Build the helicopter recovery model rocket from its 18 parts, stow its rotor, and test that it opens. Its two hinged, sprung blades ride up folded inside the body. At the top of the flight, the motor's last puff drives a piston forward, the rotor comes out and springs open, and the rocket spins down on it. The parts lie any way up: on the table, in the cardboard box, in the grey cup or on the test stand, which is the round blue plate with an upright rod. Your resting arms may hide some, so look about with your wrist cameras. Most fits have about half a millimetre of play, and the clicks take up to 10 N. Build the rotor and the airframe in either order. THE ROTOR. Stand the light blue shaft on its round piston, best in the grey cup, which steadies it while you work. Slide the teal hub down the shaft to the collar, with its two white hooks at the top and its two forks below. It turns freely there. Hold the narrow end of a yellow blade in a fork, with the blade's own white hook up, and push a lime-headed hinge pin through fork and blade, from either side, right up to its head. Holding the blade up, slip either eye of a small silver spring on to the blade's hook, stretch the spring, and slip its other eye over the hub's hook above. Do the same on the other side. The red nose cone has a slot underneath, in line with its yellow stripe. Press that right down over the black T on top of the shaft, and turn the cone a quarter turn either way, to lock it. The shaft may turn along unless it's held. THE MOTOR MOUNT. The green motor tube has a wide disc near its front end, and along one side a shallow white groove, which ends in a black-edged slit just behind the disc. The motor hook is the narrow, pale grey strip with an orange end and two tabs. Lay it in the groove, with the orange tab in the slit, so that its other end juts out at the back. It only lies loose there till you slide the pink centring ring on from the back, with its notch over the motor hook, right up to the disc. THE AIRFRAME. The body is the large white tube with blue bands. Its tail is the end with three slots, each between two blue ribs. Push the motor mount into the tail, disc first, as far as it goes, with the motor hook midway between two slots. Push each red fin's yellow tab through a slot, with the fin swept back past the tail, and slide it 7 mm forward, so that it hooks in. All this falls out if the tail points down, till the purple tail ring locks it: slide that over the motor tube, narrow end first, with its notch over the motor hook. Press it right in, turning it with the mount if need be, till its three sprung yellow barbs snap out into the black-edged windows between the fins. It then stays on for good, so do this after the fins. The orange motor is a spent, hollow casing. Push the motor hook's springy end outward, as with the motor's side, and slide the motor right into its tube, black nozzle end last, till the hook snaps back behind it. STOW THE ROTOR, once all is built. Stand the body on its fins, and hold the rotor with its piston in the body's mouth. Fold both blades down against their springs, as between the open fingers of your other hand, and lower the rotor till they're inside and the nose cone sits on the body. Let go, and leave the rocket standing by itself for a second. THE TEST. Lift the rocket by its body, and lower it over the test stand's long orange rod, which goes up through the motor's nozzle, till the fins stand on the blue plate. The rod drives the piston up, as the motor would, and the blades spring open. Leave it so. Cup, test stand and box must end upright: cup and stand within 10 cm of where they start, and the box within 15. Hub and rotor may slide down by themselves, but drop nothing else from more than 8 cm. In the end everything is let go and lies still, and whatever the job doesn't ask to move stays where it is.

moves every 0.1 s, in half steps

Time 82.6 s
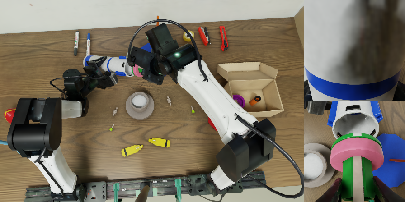C570 R491653338459583537529473592030 L454680359555523580532583454069

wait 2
R500508500502498498490
R500514500502498496490
R496522504504496494490
R490530505508494494490
R486538505506492494490
R488548497502492492490
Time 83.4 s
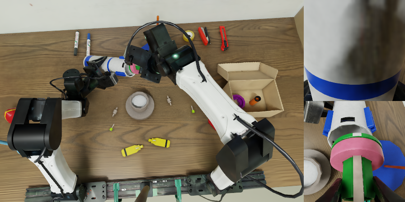C570 R488652340457580541528468591030 L454680359555523580532583454069

R494546496499494490490
R494544498496496492490
R494540502496496492490
R490538503496498494490
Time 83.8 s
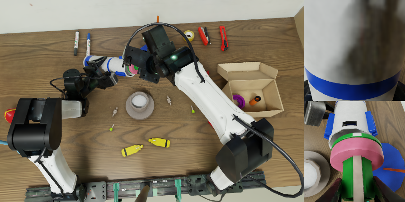C570 R487653340457580542527467591030 L454680359555523580532583454069

R486536507
R488534507
R491536510
R494536508
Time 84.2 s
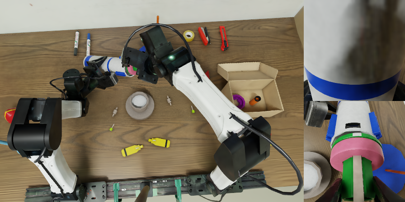C570 R486654340456580541526468591030 L454680359555523580532583454069

R496534508
R496536506496500494490
R498536504496500494490
R496536504496498494490
R496536504496498494490
R496536504496500494490
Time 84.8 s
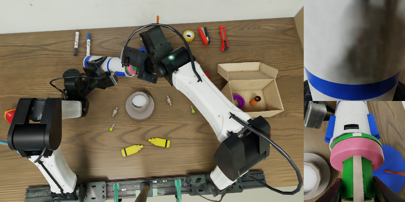C570 R486654341456580542526467591030 L453680359554523581532583454069

R498534504496500494490
R498530500496498496490 L504496500
R502516498 L502496502
R504504496 L500496502
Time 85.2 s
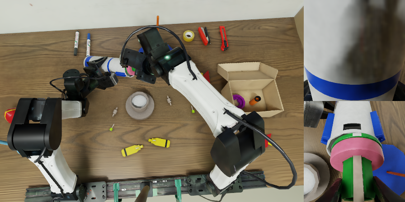C570 R485658342458581540525468591030 L454680359555523580532583454069

R506504496 L498496504
R504502496 L498496504
R504498498 L498496504
R502496498 L498496504
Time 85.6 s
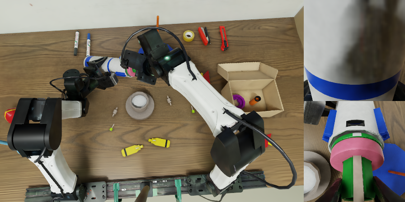C570 R485659341458582539525468592030 L454680359555523580532583454069

R502494500 L498496504
R502492500 L498496504
R502492500 L498496504
R502492500 L498496504
R502492500 L498498502
R502492500 L498496502
R500492500 L498498502
R500492500 L498496502
R500492498 L498496502
R500492498 L498498502
R498494498
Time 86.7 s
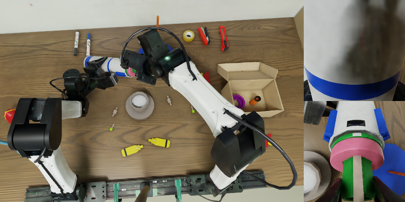C570 R485659341458582540524468592030 L454680359555523580532583454069

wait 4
R502504498498502498490
R502506496
R500506502
R496506506
R492508508
R487510509
R485512511
R481514513
R481514513
R479514513
R481514515
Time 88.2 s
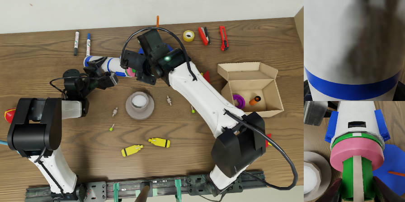C570 R485658341458581540524468592030 L454680359555523580532583454069

R481514515
R483514515
R483514513
R487514509
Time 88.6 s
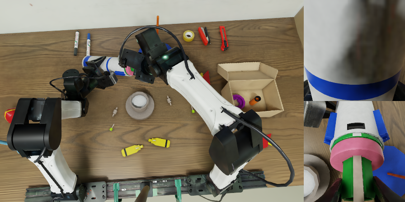C570 R483658342458581540525468591030 L452680360553523582533583455069

R492512504 L508498496
R496512502 L514498495502506498490
R498512500 L516498495502508498490
R498504498 L512502497
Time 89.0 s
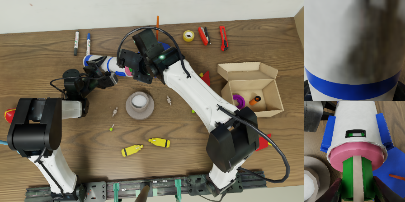C570 R482660342459582539525469592030 L454679359555522580532584455069

R504498498 L500506500
R506496500 L494506502
R506496500 L494506502
R506496500 L494506502
R506496500 L494506502
R504496500 L494506502
R506496500 L496506502
R504496500 L498506502
R504496500 L498506502
R502496498 L496504502
R502496498 L496504502
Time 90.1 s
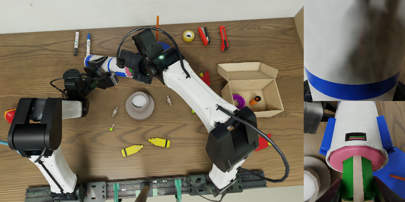C570 R482661342459582539525469592030 L454679359556522580532583455069

R502496498 L498504502
R502496498
R500496498
R500496498
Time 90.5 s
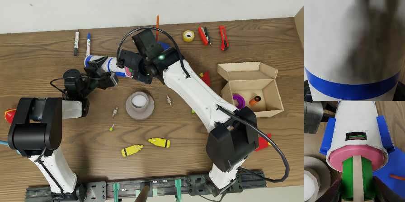C570 R482661342459582539525469592030 L454680359556522580532583454069

R500496498
R498500502
R494504504
R486508507
R479512511502502500490
R479512513
R475516515
R471520515
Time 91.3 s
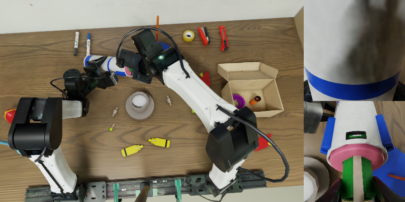C570 R482661343459582540526468591030 L454679359555522581533583455069

R467522516
R467524516502500500490
R469522516
R469520514
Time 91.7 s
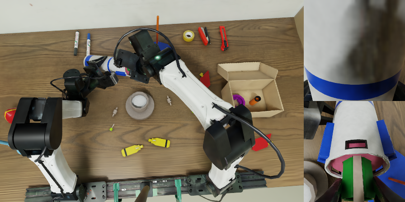C570 R480662344459582541525467591030 L454679359555522581533583455069

R473518513
R475516511
R477514511
R479514511
R479514511
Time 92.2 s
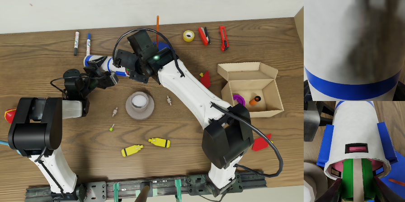C570 R479662345460582541525467591030 L454679359555522581533583455069

R480514509
R484512507
R492506504
R496502504
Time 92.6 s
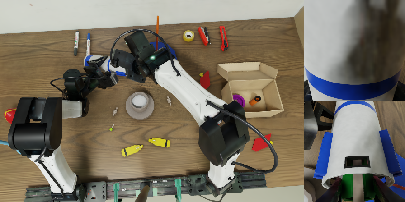C570 R477664345459582541526467591030 L454679359555522580532583455069

hold
hold
hold
hold
R500500500500502500514
